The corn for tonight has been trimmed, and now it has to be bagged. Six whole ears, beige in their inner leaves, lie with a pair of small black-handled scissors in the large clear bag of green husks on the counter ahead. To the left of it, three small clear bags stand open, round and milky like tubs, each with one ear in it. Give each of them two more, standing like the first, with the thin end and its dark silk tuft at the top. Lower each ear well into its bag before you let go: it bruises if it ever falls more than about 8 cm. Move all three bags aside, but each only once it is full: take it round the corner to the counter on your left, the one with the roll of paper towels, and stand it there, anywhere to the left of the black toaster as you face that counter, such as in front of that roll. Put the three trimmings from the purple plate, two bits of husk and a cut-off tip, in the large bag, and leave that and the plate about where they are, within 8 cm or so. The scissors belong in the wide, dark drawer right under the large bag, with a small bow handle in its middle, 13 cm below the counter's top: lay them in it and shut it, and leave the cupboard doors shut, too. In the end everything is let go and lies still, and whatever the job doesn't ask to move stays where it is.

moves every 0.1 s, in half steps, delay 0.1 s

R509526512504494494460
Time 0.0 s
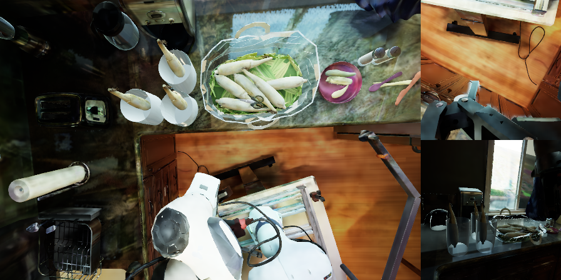C595 R493650190515596478413503451088e558554117

R516554522508490487460
R515554524508490487460
R517568530509488484460
R519576536511486483464
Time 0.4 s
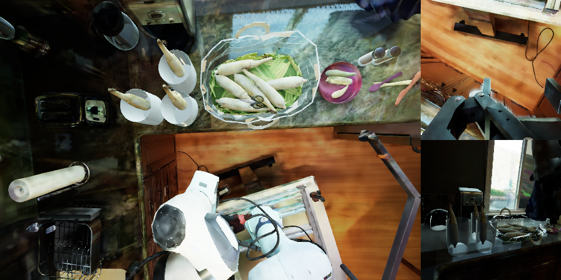C595 R495656191521596481415508448059e556553119

R524584542514484480474
R517564534512488485484
R517566534512490485494
R518570538513488483500
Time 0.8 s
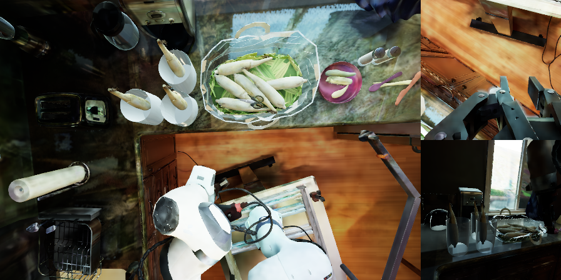C595 R498667195530594487421517442028e552552125

R522580543514486480500
R516564532512490485500
R516568532510490486500
R518572538512490485500
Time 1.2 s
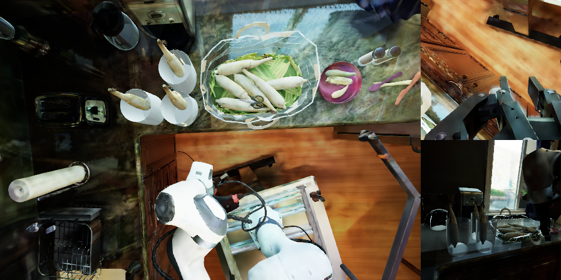C595 R501676199538592494426526438028e547551131

R522582543515486482500
R513564531510490488500
R511570530510490488500
R513572536512488485500
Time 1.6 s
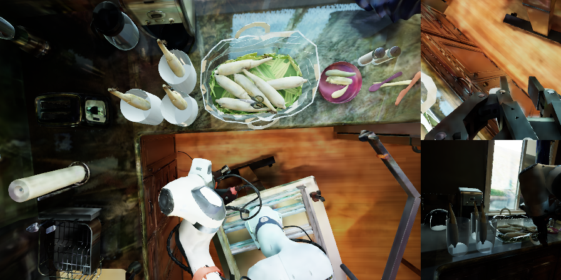C595 R505687204547588502434536434028e541552141

R517582541513486483500
R509566531509490488500
R507572531509492488500
R507574538510490488500
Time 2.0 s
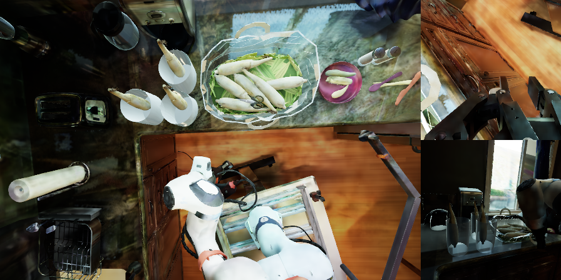C595 R509696208554583510442545432028e536554152

R509584543514486484500
R503568533509492490500
R503574533507492489500
R508578540509490488500
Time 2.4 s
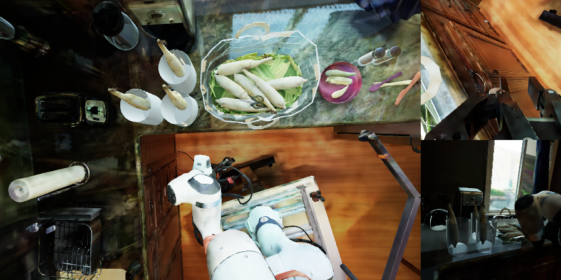C595 R511706212560578518451553431028e531558164

R513586548513488483500
R510568535510492486500
R510570535511492483500
R512572538512488481500
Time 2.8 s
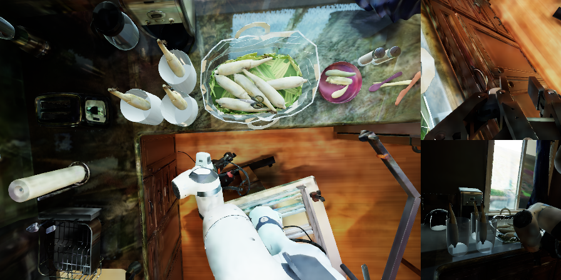C595 R514717216563574524459558430028e526565176

R514578546515486477500
R511562536513490483500
R514566538513490483500
R518568544514486480500
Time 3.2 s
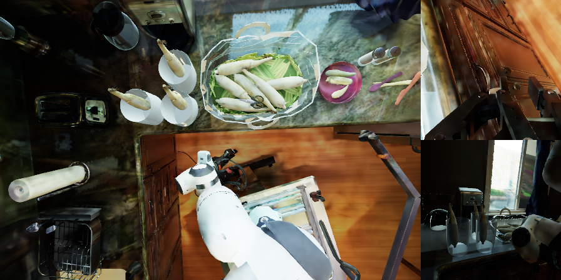C595 R517727220567567531468564430028e519574185

R523574551517484477500
R531578557517482477500
R538580559519482476500
R540574558517484477500
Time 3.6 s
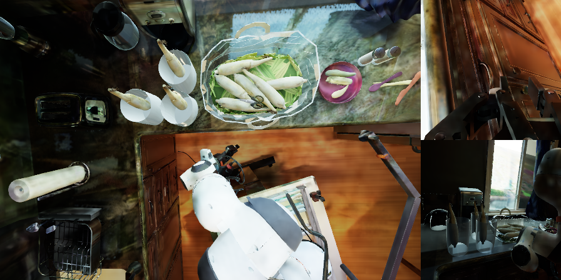C595 R520735225570560539479570432028e513583191

R530554549515488482500
R525542546514488484500
R522528543514488486500
R521520541512490487500
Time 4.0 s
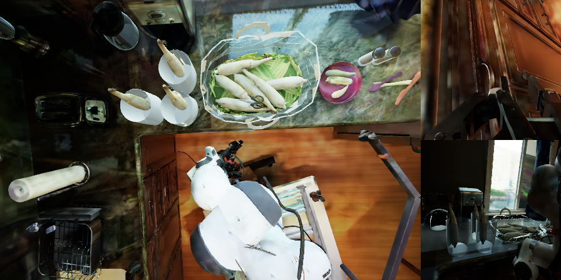C595 R527745230572551547490575434028e507596196

R519514536511490490500
R516512532512492491500
R515508529510492492500
R511506526510494492500
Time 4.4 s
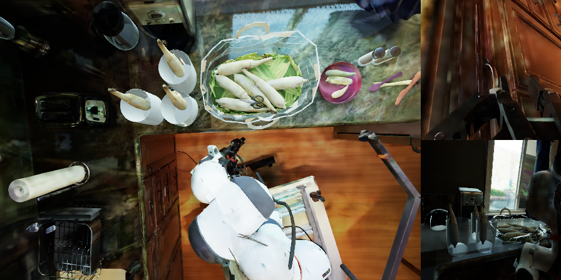C595 R531749235573545551497577436028e505601198

R511506524509494495500
R509506524509494495500
R511506524509494495500
R507502519509494495500
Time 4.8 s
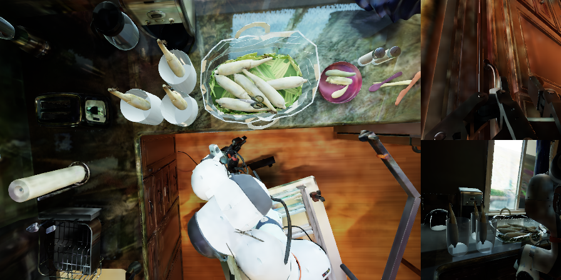C595 R533750237573543553500578437028e504604199

R502500516508494497500
R498498513508496497500
R496496512506496498500
R496494512506496498500
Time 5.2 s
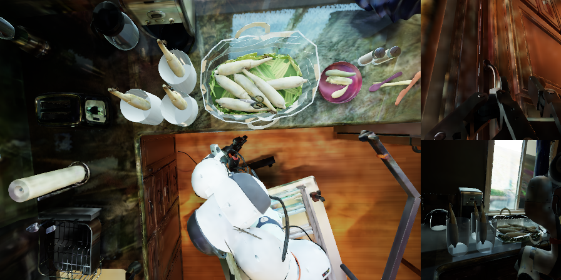C595 R534751237573542554502578438028e504605199

R498494511506498498500
R499496509506498498500
R500498506
hold
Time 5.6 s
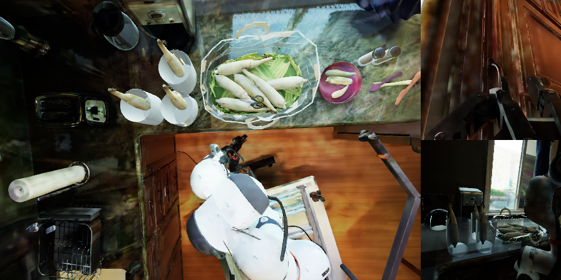C595 R534750239573540556503580440028e503606198

hold
hold
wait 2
R508502516
R515504529
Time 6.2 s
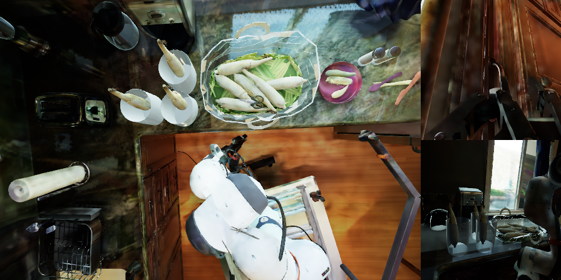C595 R534750239573539557503580440028e503606198

R520506537
R520508531
R519514523
R516518515493502505500
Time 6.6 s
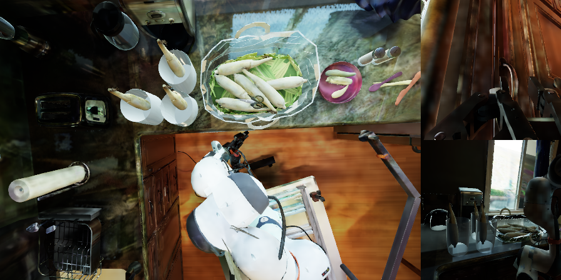C595 R536749244573537558505582442028e503607199

R516520514493502505500
R517522511493502505500
R516522509491502505500
R514524510491502505500
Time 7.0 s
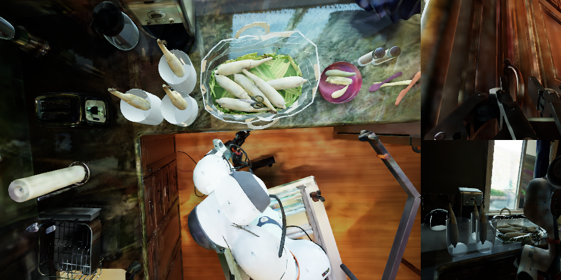C595 R538750247572536559506582443028e504608200

R513522506491504505500
R508520504491504505500
R504518501491504505500
R504516499491502505500
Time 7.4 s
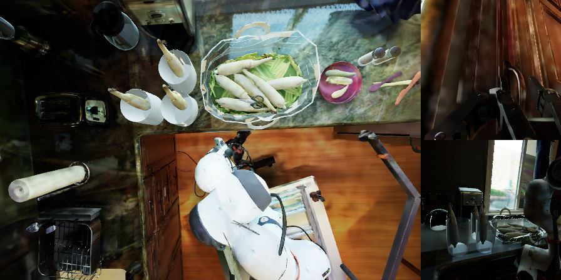C595 R540751248573536559505582443028e505609201

R503516497491502505500
R503514497491502505500
R503510497492502503500
R502506499
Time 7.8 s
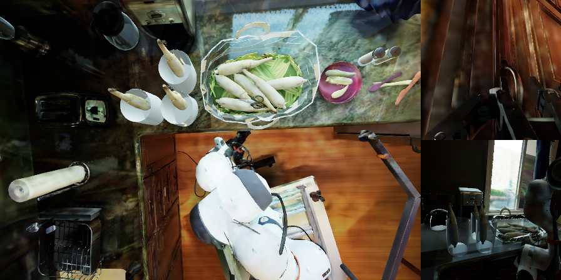C595 R540752248572538558504581442028e505609201

hold
hold
R497498499
R497498497
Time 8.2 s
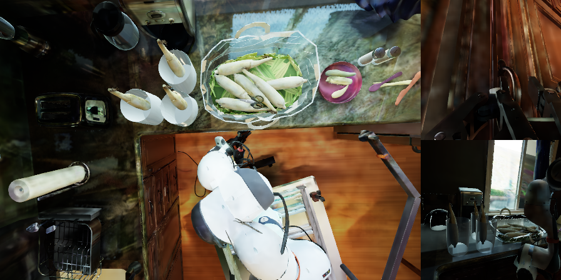C595 R540753248572540556503580440028e506609202

R497498497
R497498497
hold
hold
hold
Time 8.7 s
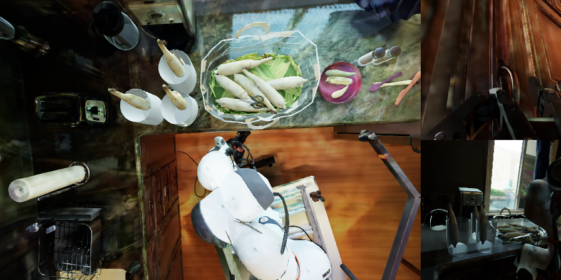C595 R540753248572540556503580440028e506609202

R502496499
R502496499
R502496499
R502496499
R502496499
R502496499
R502496499
R502496499
R502496499
R502496499502500499472
R502496499502500499472
R500496500502500499476
R500496500502500499486
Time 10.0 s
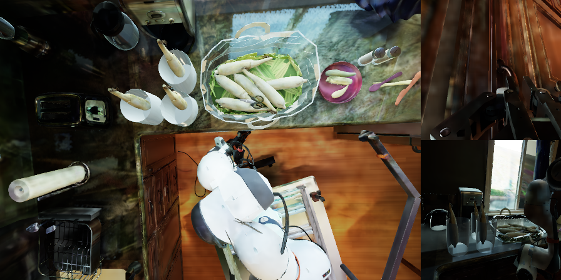C595 R540753248572540557503580440012e506609202

R499500498500500500490
R499500498500500500490
R499500498500500500490
R499500498
R499500498
R499498498
R499500498
R502500471499502498490
R503498444497504499490
R505498415497504497490
R507498391494506496490
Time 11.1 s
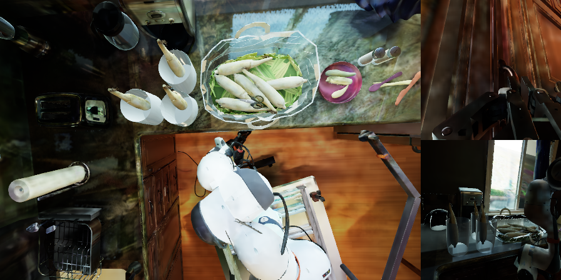C595 R540753246572540557503580440010e506609202

R507498391494506494490
R508498387494508494490
R508498387494508494490
R507498402494506494490
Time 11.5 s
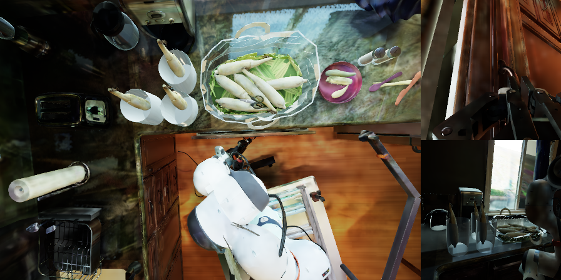C595 R541753232574539554503579438010e503608200

R508498399494506494490
R508500404494506494490
R508500410494506494490
R507500431496504495490
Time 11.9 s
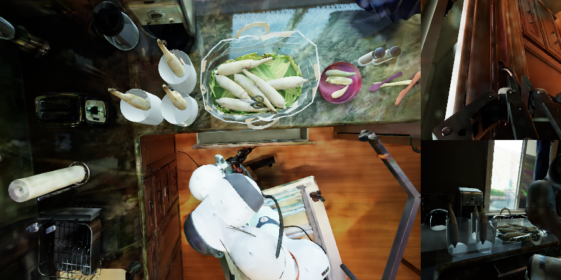C595 R541753219576540551503577436010e501608197

R506500440498504494490
R505500449498504494490
R506500453498504494490
R506500457500504494490
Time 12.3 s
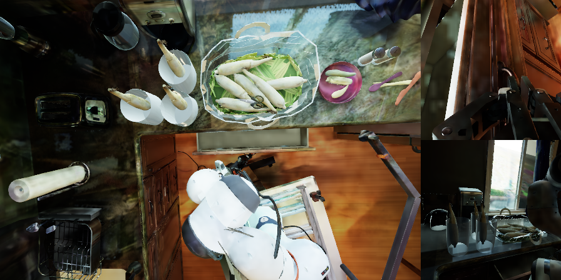C595 R542753212577540549502575434010e499608196

R507500459500504494490
R505500462500502494490
R506500464500502494490
R505500466500502494490
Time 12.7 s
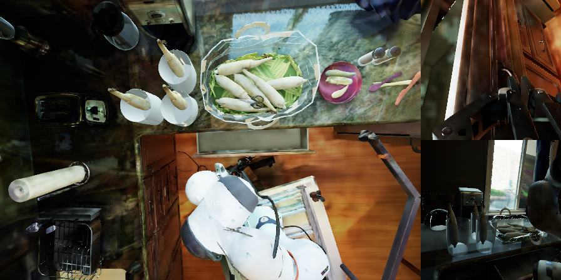C595 R542753207578540548502575434010e498608196

R505500466500502494490
R506500470500502494490
R504500477500502494490
R504500482500502494490
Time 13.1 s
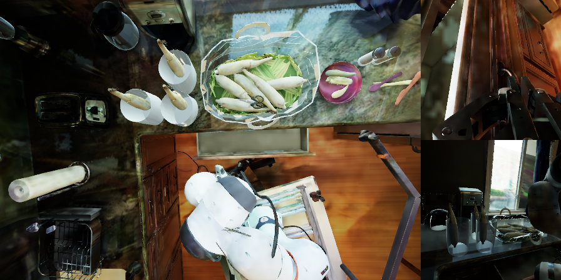C595 R542753205578540548502575433010e498609195

R505500485500502494490
R506500487
R506500487
R504500488
R505500492
